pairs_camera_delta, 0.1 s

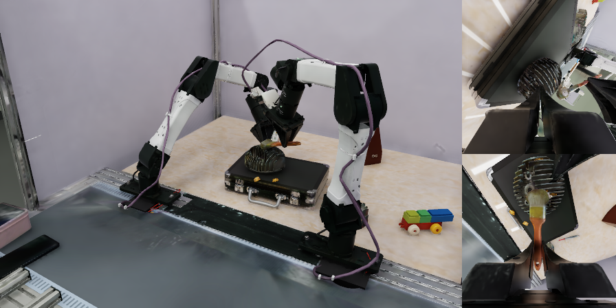R 164 -39 1210, -16 67 73, 77 -37 51, 18. L 125 -29 1368, 41 88 -23, 42 -41 -81, 0. Camera 670, 0 -91 -42

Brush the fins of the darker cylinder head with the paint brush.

R: position x=+27 y=-1 z=+23 rotation rx=-2.0 ry=+0.4 rz=-2.0 grip=-18 | L: position x=-1 y=+9 z=+8 rotation rx=+0.9 ry=-0.2 rz=+1.1 grip=+1
